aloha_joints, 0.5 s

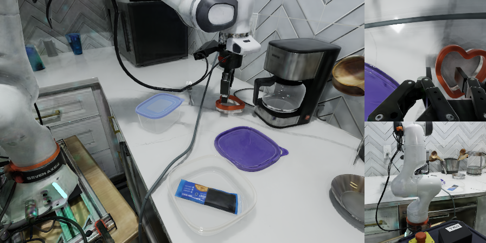R joints -22 14 -1 -106 1 122 38, 569 -239 68, -1 0 -100, 89 46 0, 41. Camera 39 -600 398, 55 61 -57, 74 -67 -2
[-0.389, 0.243, -0.014, -1.859, 0.017, 2.123, 0.669, 0.47]

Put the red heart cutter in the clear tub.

[-0.391, 0.259, -0.017, -1.897, 0.018, 2.178, 0.782, 0.47]
